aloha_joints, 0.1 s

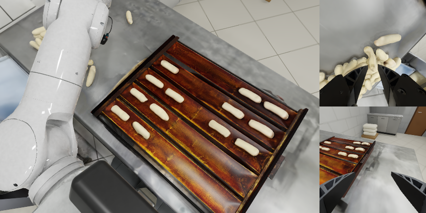R joints 11 56 -6 -129 55 32 47, 259 -418 243, 75 29 -59, 37 -93 1, 89. L joints 161 65 -55 -56 -85 -11 -62, 313 614 96, -39 25 -89, -85 -46 25, 35. Camera 113 -13 787, 29 25 -92, 65 -76 0
[2.817, 1.136, -0.956, -0.984, -1.486, -0.186, -1.074, 0.39, 0.189, 0.980, -0.111, -2.246, 0.957, 0.558, 0.824, 0.99]

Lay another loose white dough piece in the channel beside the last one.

[2.820, 1.134, -0.958, -0.992, -1.487, -0.173, -1.057, 0.39, 0.189, 0.980, -0.111, -2.246, 0.957, 0.558, 0.824, 0.99]
